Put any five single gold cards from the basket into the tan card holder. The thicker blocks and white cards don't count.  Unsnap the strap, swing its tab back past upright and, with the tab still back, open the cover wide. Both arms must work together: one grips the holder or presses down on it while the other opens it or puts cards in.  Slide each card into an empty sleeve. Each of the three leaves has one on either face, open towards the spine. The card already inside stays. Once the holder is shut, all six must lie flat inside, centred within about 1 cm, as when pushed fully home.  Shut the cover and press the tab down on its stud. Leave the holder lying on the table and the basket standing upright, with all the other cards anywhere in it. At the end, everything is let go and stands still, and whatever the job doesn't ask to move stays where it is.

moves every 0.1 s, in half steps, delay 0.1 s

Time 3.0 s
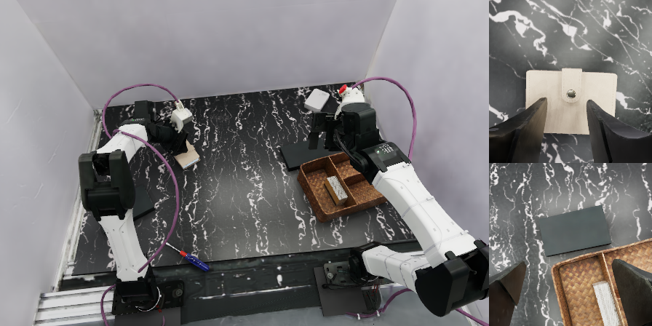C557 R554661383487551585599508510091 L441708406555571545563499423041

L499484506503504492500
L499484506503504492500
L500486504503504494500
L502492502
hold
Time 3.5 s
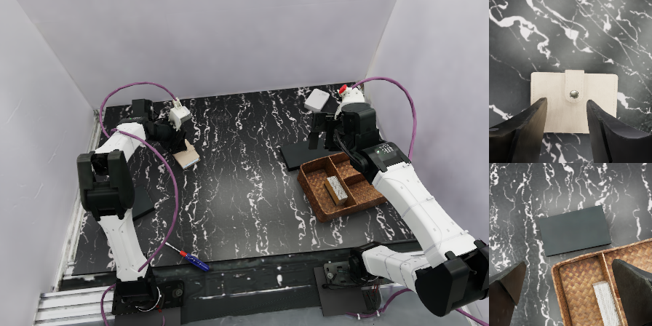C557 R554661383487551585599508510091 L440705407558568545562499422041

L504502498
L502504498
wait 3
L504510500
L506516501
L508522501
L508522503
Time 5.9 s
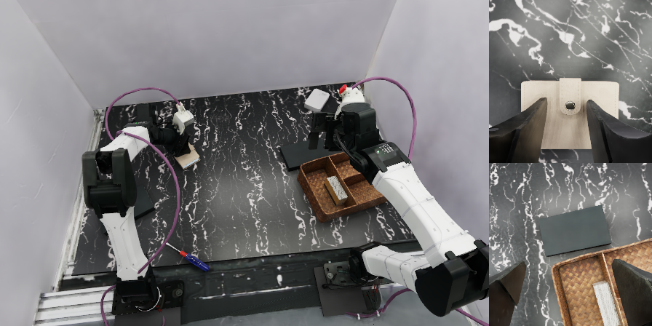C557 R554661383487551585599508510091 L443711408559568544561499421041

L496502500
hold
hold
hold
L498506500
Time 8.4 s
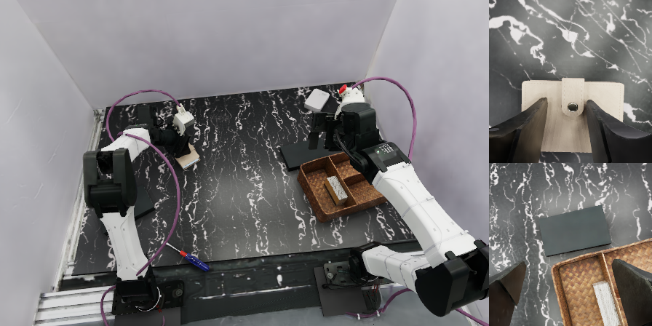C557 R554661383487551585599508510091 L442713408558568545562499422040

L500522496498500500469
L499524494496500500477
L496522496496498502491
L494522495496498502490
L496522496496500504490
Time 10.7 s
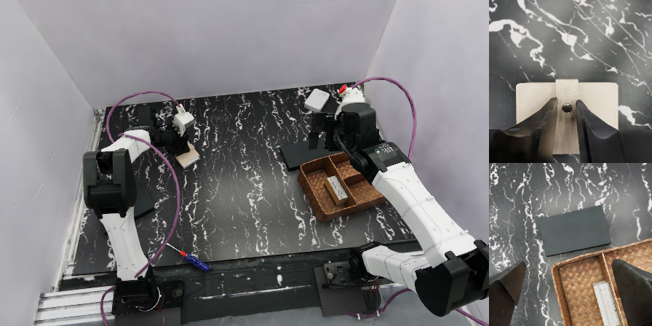C557 R554661383487551585599508510091 L443712408558565549562503422020

L582514396488528501490
L568514411486524498490
L564514409484524498490
L563514402484526498490
L556514408482524498490
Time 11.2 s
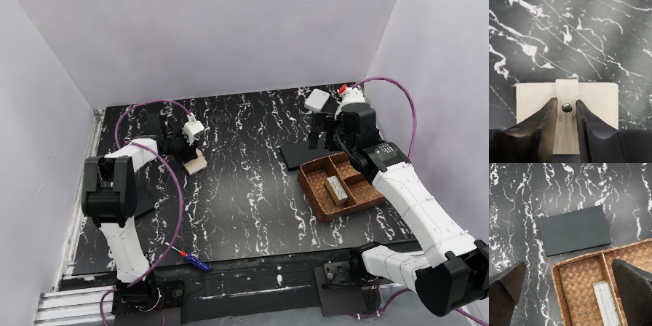C557 R554661383487551585599508510091 L452712399561565545555507416019

L568516397480526498490
L568516393482528498490
L557516402482524498490
L564516392480528498490
L566516391480528498490
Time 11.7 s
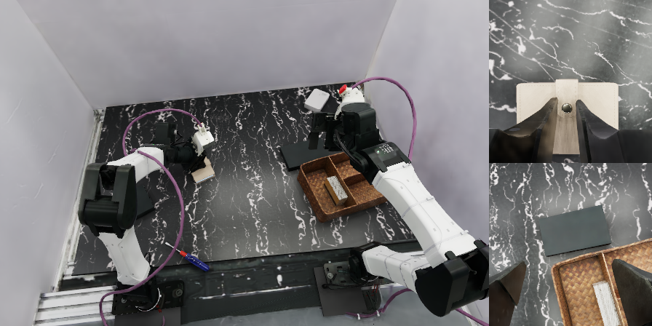C557 R554661383487551585599508510091 L462712389565566539546508411019

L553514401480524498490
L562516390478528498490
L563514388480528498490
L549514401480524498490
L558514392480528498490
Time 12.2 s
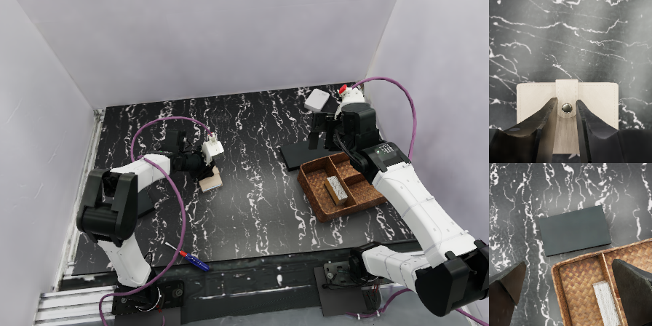C557 R554661383487551585599508510091 L470712378568566532536508407019

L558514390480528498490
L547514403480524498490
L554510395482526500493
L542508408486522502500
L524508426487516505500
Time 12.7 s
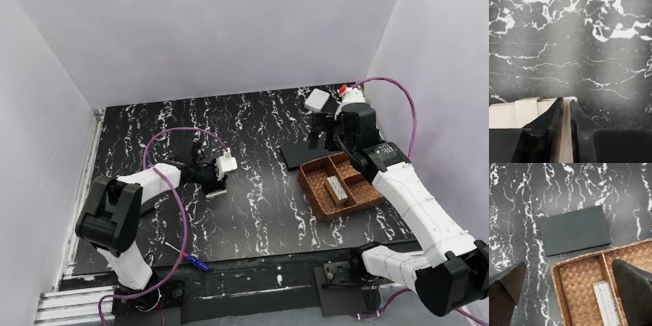C557 R554661383487551585599508510091 L481713365573566518522503402008

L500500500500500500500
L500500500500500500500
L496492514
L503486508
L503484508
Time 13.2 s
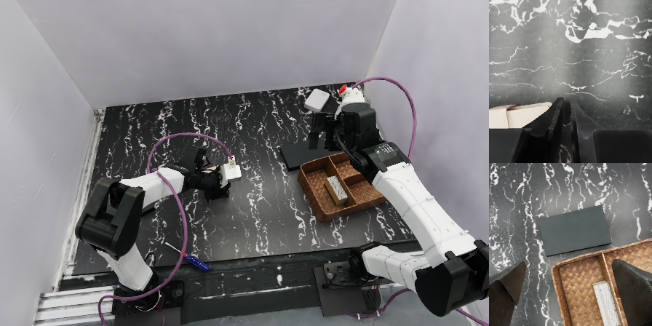C557 R554661383487551585599508510091 L483715361573567514519501402008

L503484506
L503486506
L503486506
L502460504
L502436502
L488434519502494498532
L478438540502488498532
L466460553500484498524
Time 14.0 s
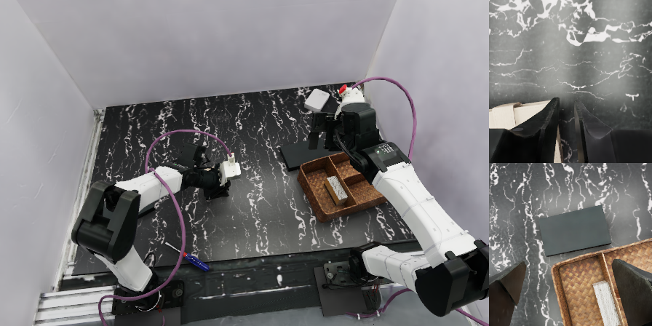C557 R554661383487551585599508510091 L483710362573566516519502402027

L456482551496480500500
L459496544494482501500
L475502529494488501500
L479502524494490501500
L481498524496492502500
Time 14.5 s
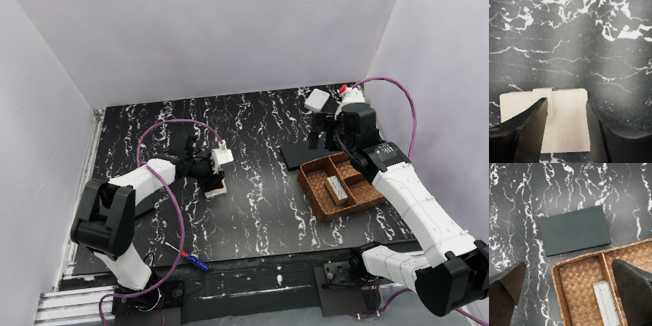C557 R554661383487551585599508510091 L477708370572566523528502404040

L479496528496490500500
L479498530496490500500
L479498526496490500500
L481498526496492500500
L483496526498492500500
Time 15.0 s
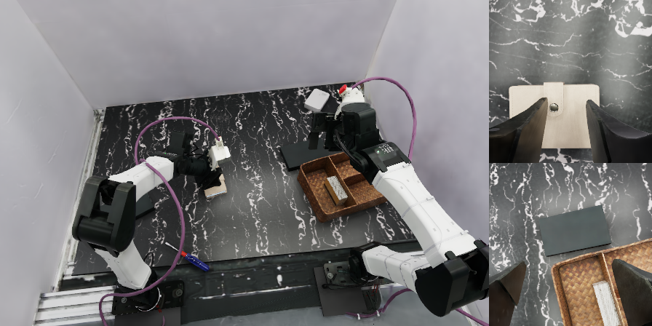C557 R554661383487551585599508510091 L474708373571566525532501405040

L485494525498494500500
L488496517498494502500
L491494513
L493494511
L493494509
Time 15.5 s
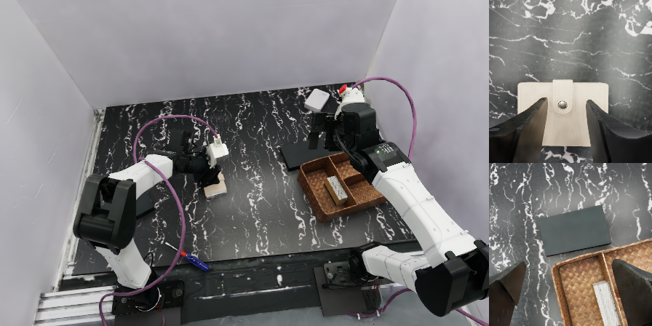C557 R554661383487551585599508510091 L473708374570566526534501406040

L495494510
L495496510
L494500503
L496504500
L498502498
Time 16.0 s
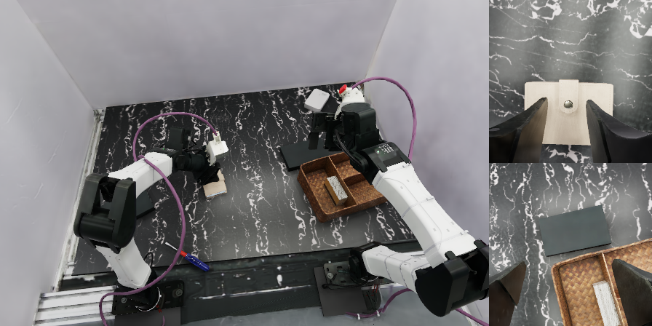C557 R554661383487551585599508510091 L473707376569567527536501407040

hold
hold
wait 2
L502510502
L502520502
L502526504
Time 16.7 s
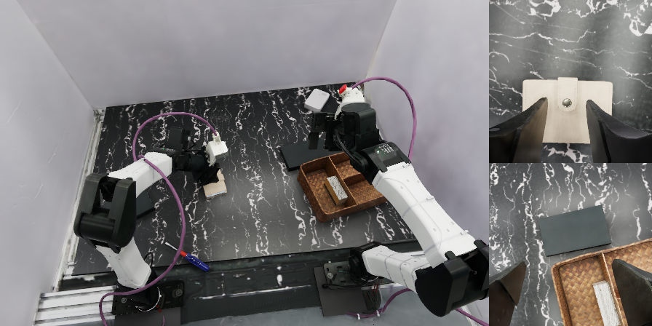C557 R554661383487551585599508510091 L472708376569567526536500407040

L502528504
L502526502
L500526500
L500530498
L498534496
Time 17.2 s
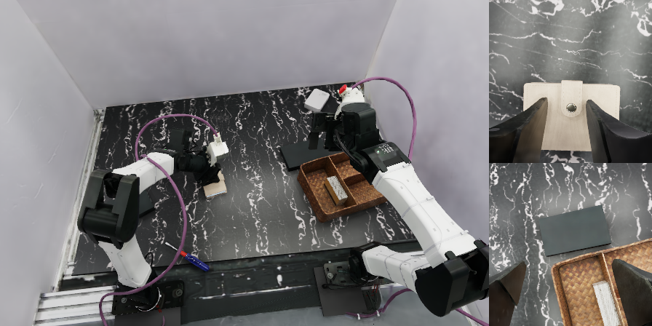C557 R554661383487551585599508510091 L473711377569567527536501407040

L499530494
L499524492
L499516492
L499518492
L499518492
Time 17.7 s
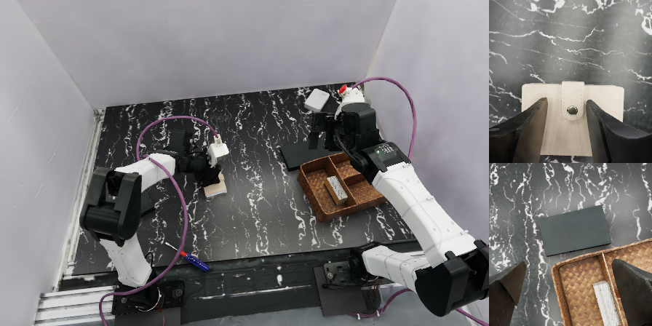C557 R554661383487551585599508510091 L473713377569567527536500407040

L499518492
L499516492
L499516492
L499516492
L499516492
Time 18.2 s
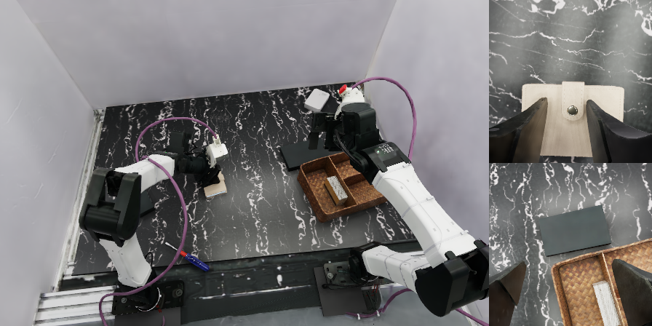C557 R554661383487551585599508510091 L473713377570566527536500407040

L499516492
L499516492
L499516492
L499516492
L499516492500502504469
L499516492500502504469
L497516492500502504477
L495518493499500506491
L493516493499500506491
